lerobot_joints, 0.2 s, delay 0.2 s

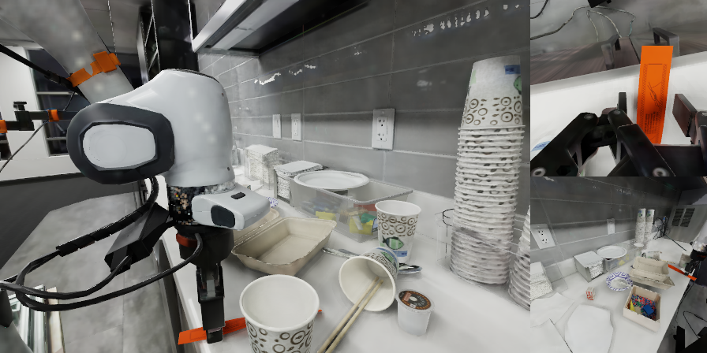R joints -22 -11 -16 -165 -10 154 -3, 280 -206 22, -2 -1 -100, 44 90 -2, 48. Camera 133 -511 316, 63 74 -23, 76 -65 -4
{"j1.pos": -22.4, "j2.pos": -11.5, "j3.pos": -15.5, "j4.pos": -164.9, "j5.pos": -9.9, "j6.pos": 154.0, "j7.pos": -2.7, "grip.pos": 54}

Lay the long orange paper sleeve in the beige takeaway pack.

{"j1.pos": -20.9, "j2.pos": -12.2, "j3.pos": -16.6, "j4.pos": -165.3, "j5.pos": -8.3, "j6.pos": 154.0, "j7.pos": -3.1, "grip.pos": 54}
